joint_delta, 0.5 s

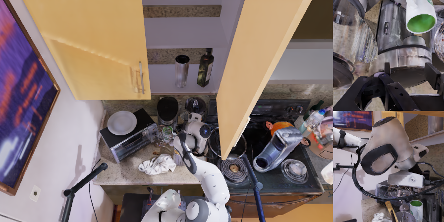R joints 49 -45 -66 -140 -22 153 -40, 549 -127 348, 63 30 -72, -51 86 -9, 50. Camera -254 -26 1528, 61 0 -79, 0 -100 0

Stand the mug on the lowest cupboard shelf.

R651361308562509445270501
